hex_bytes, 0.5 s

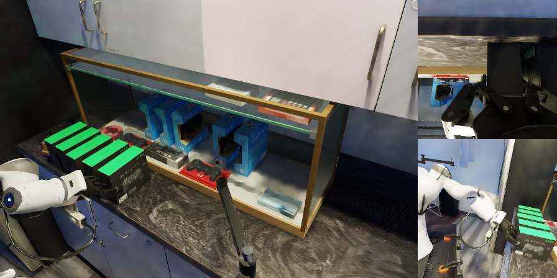R -384 721 815, 51 50 70, -81 0 59, 67. Camera 793, -3 56 83, 100 6 0

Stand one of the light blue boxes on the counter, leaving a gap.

64E7FB6A28078187FE2CE
